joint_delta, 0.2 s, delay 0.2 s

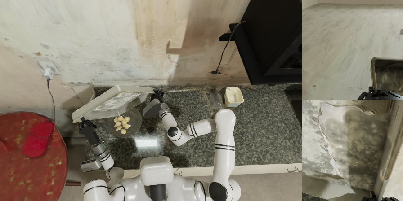R joints 94 71 -158 -112 -157 -75 255, 512 -2 224, 90 24 -35, 41 -70 58, 8. L joints 24 -119 122 107 140 -67 -163, 311 338 329, 62 36 70, 7 -91 41, 8. Camera -22 25 1071, 49 -1 -87, -3 -100 -1

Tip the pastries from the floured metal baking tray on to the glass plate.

R424513501465401482536492 L469535540483495447547492
